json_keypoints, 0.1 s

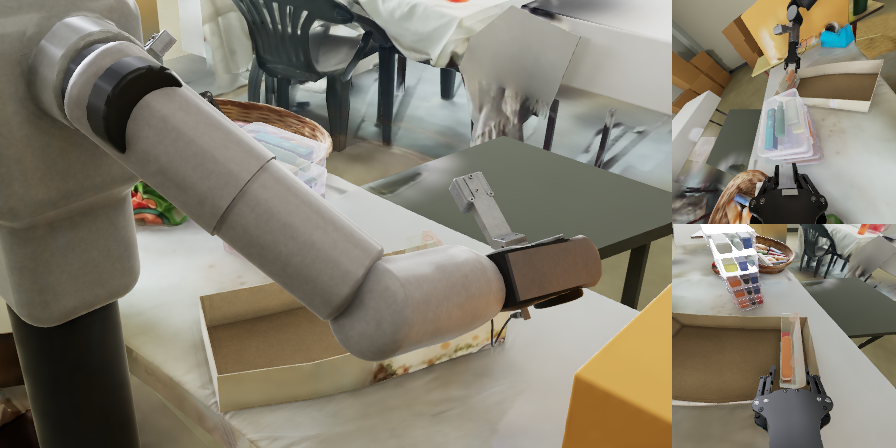R 481 -211 91, 26 74 -62, 95 -30 4, 50. L 397 259 189, 47 -63 -62, -86 -18 -47, 23. Camera -326 -899 818, 55 66 -51, 76 -64 0
{"right": {"points": [450.3, -299.7, 166.3, 447.8, -200.7, 90.0, 514.5, -221.7, 92.7]}, "left": {"points": [341.3, 334.7, 263.4, 378.6, 255.4, 178.6, 416.2, 263.1, 199.0]}}

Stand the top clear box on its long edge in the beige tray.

{"right": {"points": [449.6, -302.2, 171.2, 446.8, -203.2, 94.8, 513.9, -224.4, 97.5]}, "left": {"points": [344.7, 330.4, 263.4, 382.0, 251.0, 178.7, 419.3, 258.8, 198.8]}}
